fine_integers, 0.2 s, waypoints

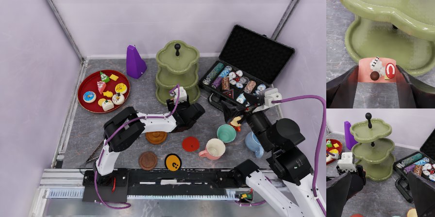R 200 -214 378, 93 37 4, 37 -93 -4, 87. L 359 -21 102, 93 25 -25, 28 -96 8, 53. Camera -163 5 954, 49 4 -87, 2 -100 -3
19958,-21368,37809,-19560,-3363,-20274,8700,35855,-2075,10221,-23700,-4174,-18476,5289

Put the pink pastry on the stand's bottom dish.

19957,-21368,37827,-19552,-3358,-20279,8700,35816,-4902,8834,-23220,-3366,-18267,4068
